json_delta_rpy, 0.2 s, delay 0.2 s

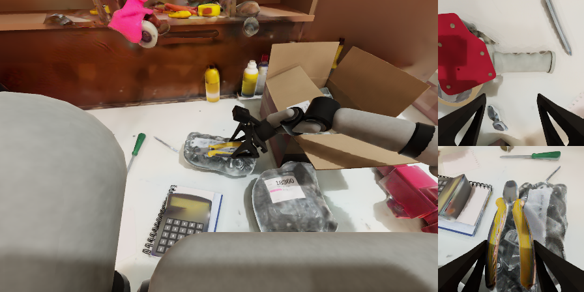R 442 17 117, -4 77 -64, 100 5 -1, 61. L 407 512 108, 13 -3 -99, -54 -84 -5, 70. Base. Camera 63 60 517, 70 0 -72, 0 -100 0

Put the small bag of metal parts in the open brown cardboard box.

{"right": {"grip": 0.33}, "left": {"position": {"x": -14.6, "y": 17.4, "z": 2.4}, "rotation": {"roll": -0.5, "pitch": 0.6, "yaw": 8.1}, "grip": 0.78}}
